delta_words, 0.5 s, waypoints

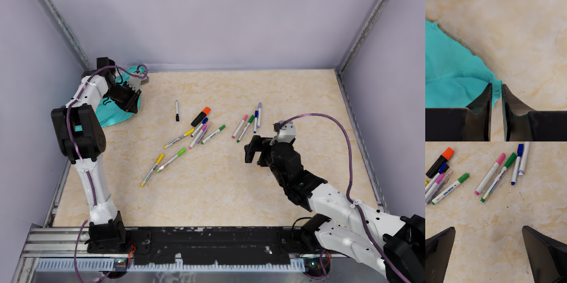R 135 740 392, -22 38 90, 95 28 12, 87. L -346 813 616, 35 88 33, 70 -1 -72, 10. Camera 856, -3 87 49, 100 3 0

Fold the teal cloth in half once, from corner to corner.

R right 0 L right 29 up 41 near 33 tipaway 3 ccw 2 tipright 4 close 9
